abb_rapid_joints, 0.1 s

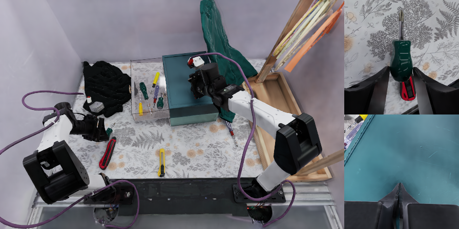R joints 32 95 73 -9 0 0, 412 -52 183, 73 44 -52, 53 -85 2, 0. L joints 28 80 51 -52 34 44, 236 346 80, 38 -44 -81, -38 -88 30, 36. Camera -129 21 853, 52 2 -85, -1 -100 -3
T_ROB_R: MoveAbsJ [31.7,95.3,72.7,-8.9,0.4,-0.3], vmax, fine, tool0;
T_ROB_R: g_MoveTo 0.0;
T_ROB_L: MoveAbsJ [27.9,79.8,50.7,-52.1,34.5,43.9], vmax, fine, tool0;
T_ROB_L: g_MoveTo 35.9;

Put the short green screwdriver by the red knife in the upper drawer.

T_ROB_R: MoveAbsJ [31.8,96.5,72.0,-12.9,-0.2,0.0], vmax, fine, tool0;
T_ROB_L: MoveAbsJ [27.6,79.2,50.7,-52.0,34.3,43.4], vmax, fine, tool0;
T_ROB_L: g_MoveTo 0.0;
